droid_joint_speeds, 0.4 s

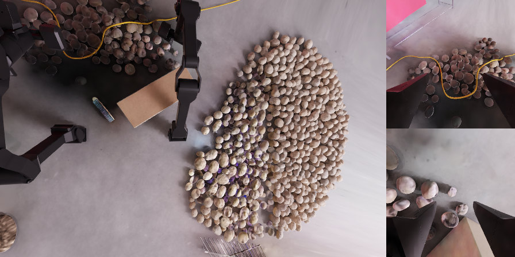R joints 0 130 117 -80 0 22, 428 -228 83, -4 1 -100, -37 -93 1, 59. L joints -1 71 75 -45 0 0, 353 225 279, 75 -1 -66, -1 -100 0, 86. Camera 70 -123 861, -4 -23 -97, 1 -97 23

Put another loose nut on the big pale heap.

[0.00, 0.00, -0.16, 0.16, -0.01, 0.25, 0.58, 0.00, 0.00, 0.00, 0.00, 0.00, 0.00, 0.00]
